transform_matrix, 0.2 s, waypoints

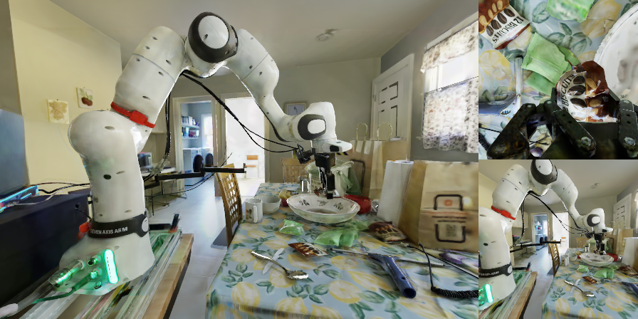R 656 209 171, 12 7 -99, 27 96 10, 63. Camera 273 -485 373, 6 99 -8, 100 -6 -3
matrix: -0.956 0.268 0.122 0.656 0.278 0.958 0.067 0.209 -0.099 0.098 -0.990 0.171; gripper: 0.063

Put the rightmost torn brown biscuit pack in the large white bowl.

matrix: -0.950 0.265 0.166 0.689 0.282 0.955 0.089 0.292 -0.135 0.131 -0.982 0.156; gripper: 0.022
